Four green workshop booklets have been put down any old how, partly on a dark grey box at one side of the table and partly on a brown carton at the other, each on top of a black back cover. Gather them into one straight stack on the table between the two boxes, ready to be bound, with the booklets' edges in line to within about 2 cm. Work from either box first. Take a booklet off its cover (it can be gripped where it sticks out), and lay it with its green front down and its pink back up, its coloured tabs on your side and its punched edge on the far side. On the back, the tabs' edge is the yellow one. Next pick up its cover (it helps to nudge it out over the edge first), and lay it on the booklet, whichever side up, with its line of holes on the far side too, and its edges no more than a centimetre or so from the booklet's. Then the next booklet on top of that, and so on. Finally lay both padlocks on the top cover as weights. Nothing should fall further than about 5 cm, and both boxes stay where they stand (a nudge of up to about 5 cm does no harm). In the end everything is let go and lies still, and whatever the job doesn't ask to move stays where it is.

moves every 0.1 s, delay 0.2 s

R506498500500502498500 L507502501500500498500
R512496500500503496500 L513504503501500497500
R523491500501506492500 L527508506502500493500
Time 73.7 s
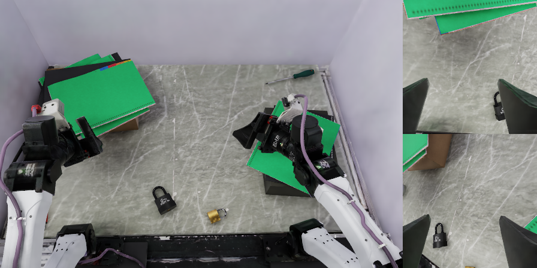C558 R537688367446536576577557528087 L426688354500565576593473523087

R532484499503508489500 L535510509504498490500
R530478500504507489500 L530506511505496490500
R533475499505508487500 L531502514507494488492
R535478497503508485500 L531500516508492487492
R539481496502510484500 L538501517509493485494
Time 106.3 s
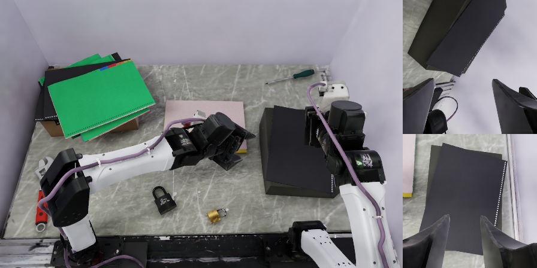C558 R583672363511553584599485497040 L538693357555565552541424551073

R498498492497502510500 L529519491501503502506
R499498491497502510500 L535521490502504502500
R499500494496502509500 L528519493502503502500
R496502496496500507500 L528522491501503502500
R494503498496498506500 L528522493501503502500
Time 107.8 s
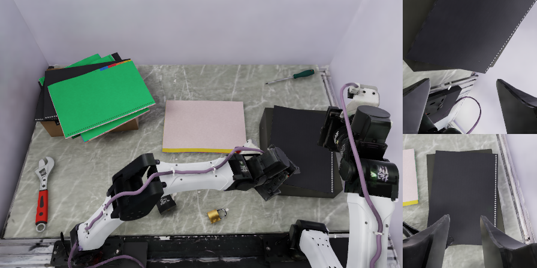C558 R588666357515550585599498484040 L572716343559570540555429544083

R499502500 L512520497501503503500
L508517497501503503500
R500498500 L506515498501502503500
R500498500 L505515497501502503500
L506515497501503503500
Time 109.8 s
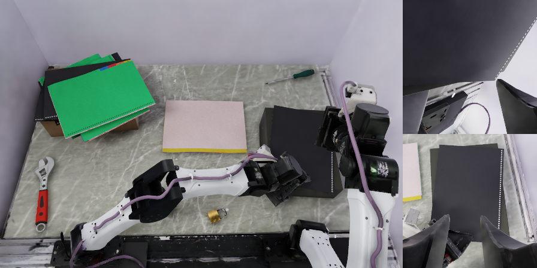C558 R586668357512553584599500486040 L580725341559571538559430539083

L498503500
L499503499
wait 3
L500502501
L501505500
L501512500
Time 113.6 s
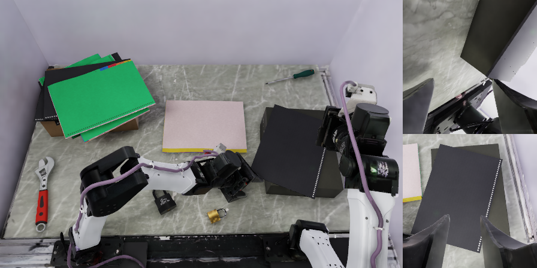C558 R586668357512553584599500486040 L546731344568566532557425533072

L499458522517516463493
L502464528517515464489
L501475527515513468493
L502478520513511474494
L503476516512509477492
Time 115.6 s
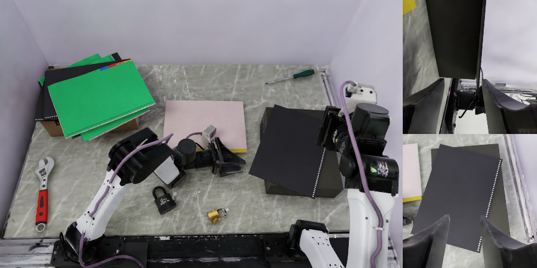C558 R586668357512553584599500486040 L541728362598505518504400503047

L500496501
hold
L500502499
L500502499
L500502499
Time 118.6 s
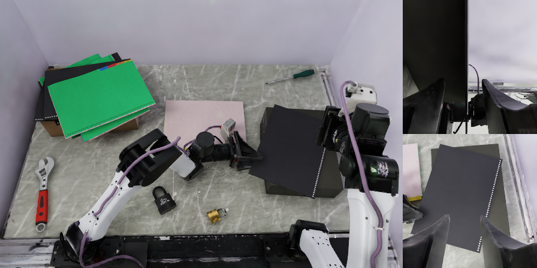C558 R586668357512553584599500486040 L556725364599501511501400501047

L506497505500498499465
L505498504500498500493
L504502503
L503504502
L502501503
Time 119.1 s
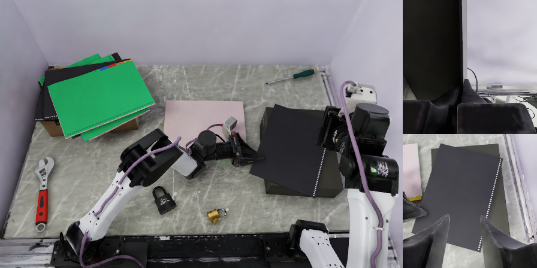C558 R586668357512553584599500486040 L557724366599500513500400500002

L502497502
L500489501499500501498
L499481499
L498472498
L498464495499502501498
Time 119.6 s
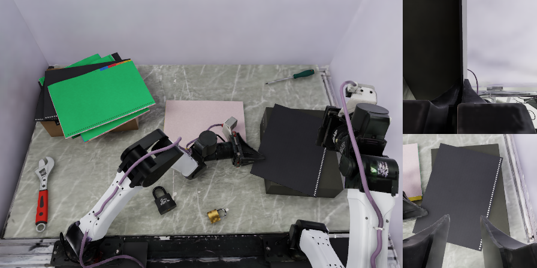C558 R586668357512553584599500486040 L557724366599500514500400500002

L497463494
L496464493
L496469493502502497498
L497473494503502496498
L497474494503502495498
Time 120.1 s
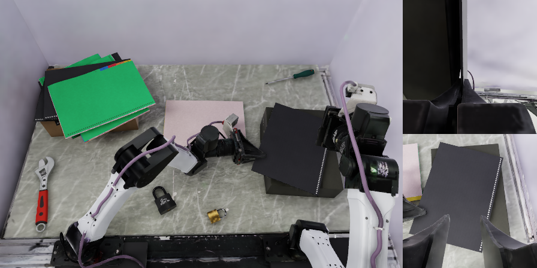C558 R586668357512553584599500486040 L557719366599505513505400504002

L497474495503502495498
L497474495503502495498
L498474495504502495498
L498475496503502495498
L499479497503501496498
L499486497502501497498
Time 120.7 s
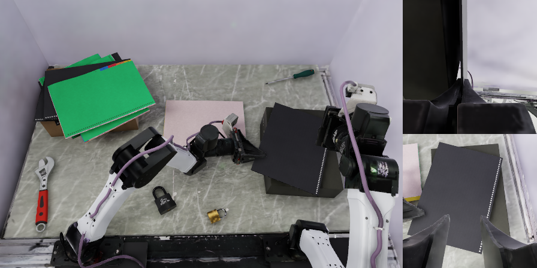C558 R586668357512553584599500486040 L557718366599506513505400504002

L499495497
L500501498
L500503499
L500502499
L501503500
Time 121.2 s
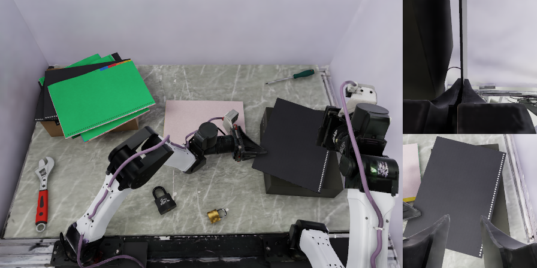C558 R586668357512553584599500486040 L557712365599502513501400502002

L501504500
L500504500
L500504501
L500504501
L500504500
L501504500
L500504500
L500504500
L500504501
L500504500
L500504500
L497498503502500501498
L493492506504499501498
L484479512510497503498
L475466518515495504498
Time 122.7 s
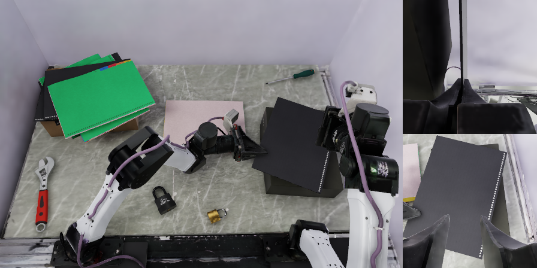C558 R586668357512553584599500486040 L557712365599501513501400501002

L465450524521493505498
L460434528527492504498
L459437525530492506498
L460450520529492509498
L462467516527492512498
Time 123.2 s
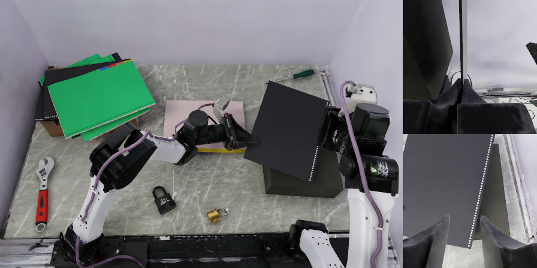C558 R586668357512553584599500486040 L548700371598502519505401484002

L464479514526492514498
L466484515526492514498
L467485515526491514498
L469485515526491514498
L470485515527491515498
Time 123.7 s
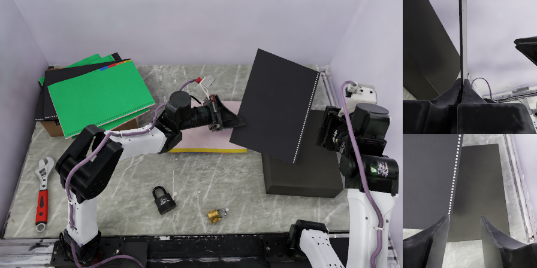C558 R586668357512553584599500486040 L537687376596503526515411456002

L471487515527490515498
L472489515527490516498
L472491515527490516498
L473493515526490517498
L473495515526490517498
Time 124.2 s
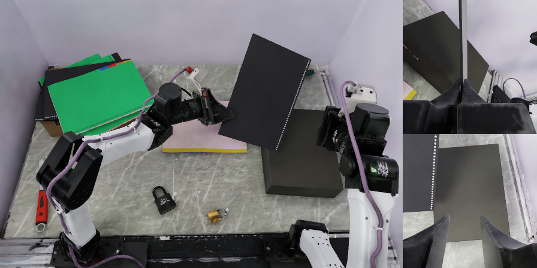C558 R586668357512553584599500486040 L529682380594507535530431434002

L474495515526490518498
L474497514526491518498
L475497513525491519498
L475498511525491519498
L476499510525491520498
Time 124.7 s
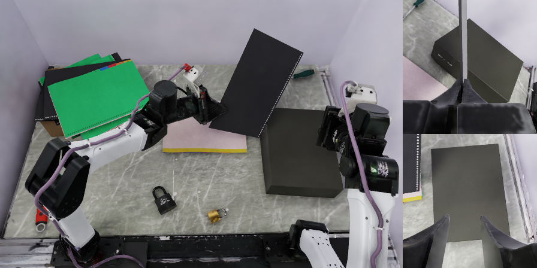C558 R586668357512553584599500486040 L523680384589511545546463419002

L477500508525492520498
L479501507525493520498
L479502506524493521498
L480503505524493521498
L480503505524493522498
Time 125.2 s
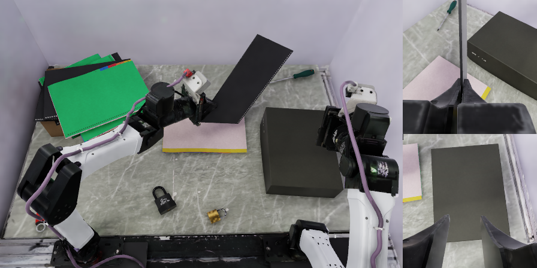C558 R586668357512553584599500486040 L517681387583515554555494417002

L480504505524494522498
L480505505523494522498
L479507505523494522498
L480508504523494522498
L480507505524495522498
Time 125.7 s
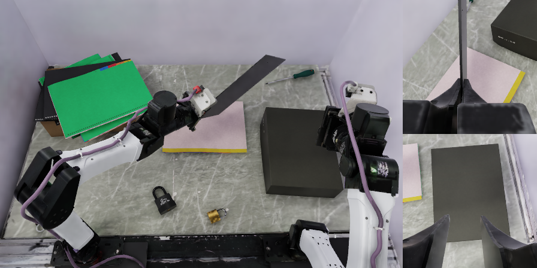C558 R586668357512553584599500486040 L512687388575521562555531423002

L481506506525495521498
L481505507525495521498
L481509507525495521498
L481513507524496521498
L481520507523496522498
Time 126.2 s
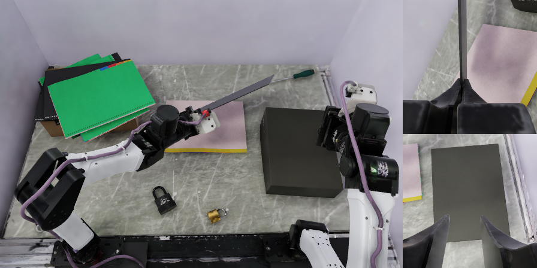C558 R586668357512553584599500486040 L506696388567526569544561434002

L480527507522496523498
L479531505521496524498
L478532504521496524498
L484516505517497517498
L485512505516497514498
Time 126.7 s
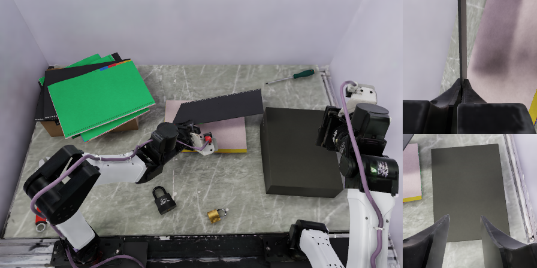C558 R586668357512553584599500486040 L499710388559529575523584450002

L487507504514497511498
L486510502513497510498
L489509501509497508498
L490507501508498507498
L492502502508498505498
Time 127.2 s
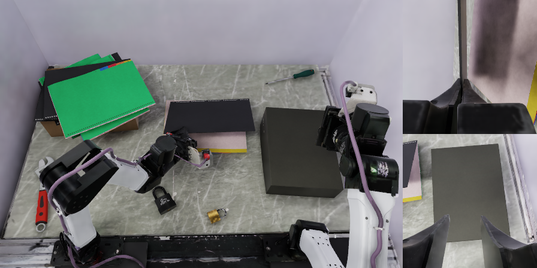C558 R586668357512553584599500486040 L494719388553529579507592462002

L493504502507498504498
L493507501505498504498
L494505501504498503498
L495503502504498502498
L496504502504498501498
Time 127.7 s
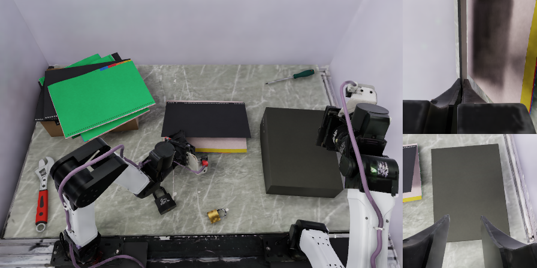C558 R586668357512553584599500486040 L492723387551528581501594467002

L496505502503498501498
L496505501
L496503501
L497500502
L497500501
